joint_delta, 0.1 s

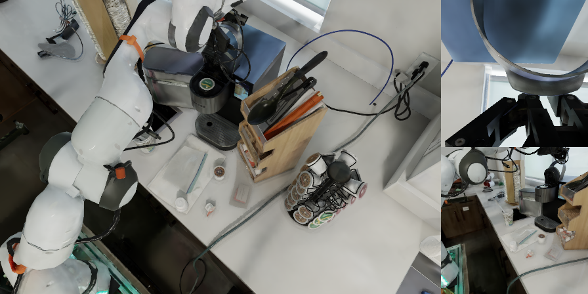R joints -5 39 20 -47 -15 127 3, 877 86 433, 67 8 -74, -12 99 0, 18. Camera 263 -377 1056, 35 30 -89, 65 -76 0

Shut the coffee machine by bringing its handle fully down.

R483456499421501516514501
